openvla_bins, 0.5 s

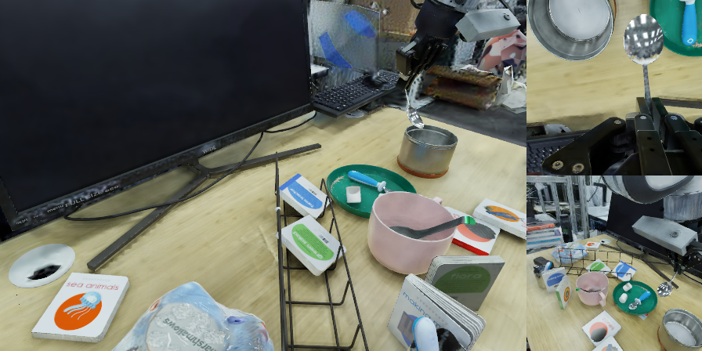R 293 -191 725, -17 67 72, -83 29 -47, 9. Camera 432, 3 -84 -54

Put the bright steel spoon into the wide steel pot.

157 121 146 120 108 109 0
